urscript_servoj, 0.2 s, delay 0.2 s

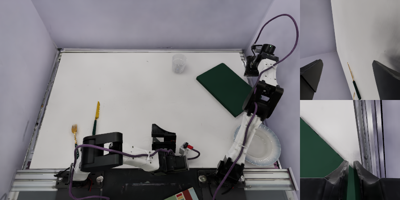R joints -25 145 131 -42 -8 -13, 546 -538 44, 56 -9 -83, -17 -99 -1, 7. L joints -86 116 63 -18 -70 18, 188 -23 69, 94 -5 -33, -33 -3 -94, 82. Camera -166 6 953, 51 0 -86, 0 -100 0
servoj([-0.4373, 2.5300, 2.2792, -0.7410, -0.1431, -0.2219]) # right
rq_move(234) # right
servoj([-1.4965, 2.0176, 1.0996, -0.3072, -1.2145, 0.3154]) # left
rq_move(13) # left

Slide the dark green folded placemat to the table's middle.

servoj([-0.4424, 2.5293, 2.2317, -0.6867, -0.1499, -0.2289]) # right
rq_move(235) # right
servoj([-1.5273, 2.0722, 1.1106, -0.1570, -1.2884, 0.4800]) # left
rq_move(10) # left
